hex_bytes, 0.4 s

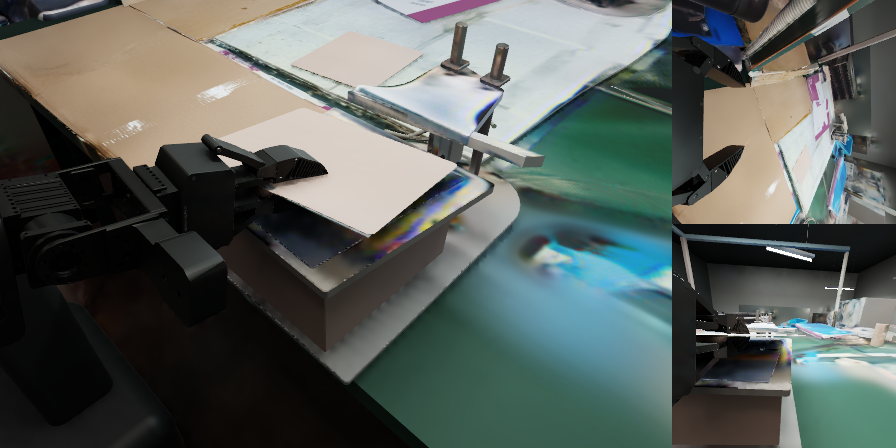R -27 312 398, 78 22 58, -13 97 -20, 4. L -601 290 1150, 75 58 31, 37 2 -93, 94. Camera 501, 0 69 72, 100 0 0

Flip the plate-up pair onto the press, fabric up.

7EA87B8457F27FE7FDFFF800800800800800800000
